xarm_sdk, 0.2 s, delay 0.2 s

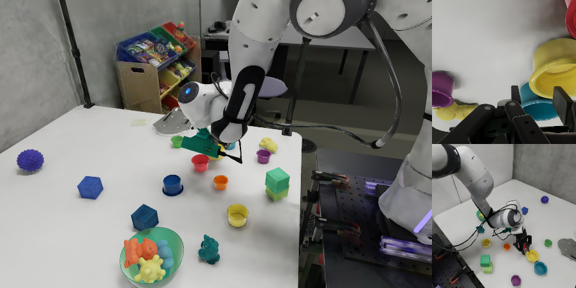R 543 -271 87, -15 -54 -83, 97 -26 -1, 39. Camera 349 561 659, 21 -81 -55, -97 -25 0
arm.set_servo_cartesian([542.8, -270.5, 86.6, -179.3, 34.3, 75.4])
arm.set_gripper_position(376)

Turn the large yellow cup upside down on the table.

arm.set_servo_cartesian([534.8, -296.7, 46.2, -179.7, 34.9, 75.2])
arm.set_gripper_position(372)
